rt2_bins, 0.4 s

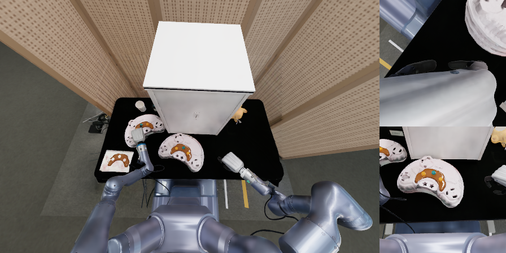R 271 -249 141, -12 23 -97, 78 63 6, 20, tips 6 101 107, -7 122 137, -14 88 86, -30 82 72, -47 87 66. L 510 325 50, 42 -5 -91, 80 49 34, 67, tips -14 97 127, -8 150 141, 8 84 88, 24 83 75, 41 91 65. Camera 222 -24 901, 37 -1 -93, 0 -100 2

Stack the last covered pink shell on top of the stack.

0 128 128 128 128 128 128 203 128 128 128 128 128 128 128 128 128 128 128 128 128 128 128 120 134 135 128 129 122 193 128 128 128 128 128 128 128 128 128 128 128 128 128 128 128
